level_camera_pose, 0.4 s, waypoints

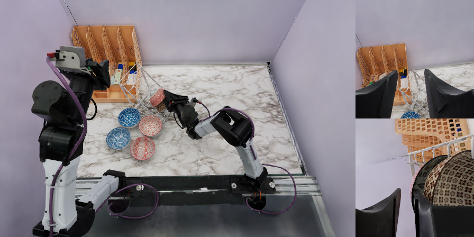R -57 784 592, -39 -7 92, -27 96 -4, 22. L -228 403 421, 13 -18 97, 99 2 -13, 44. Camera 941, 0 87 50, 100 0 0
R486696398461493592473596496022 L443601355513482597599502487044

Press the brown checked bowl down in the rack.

R494700394459502591486599491024 L443601355513482597599502487045
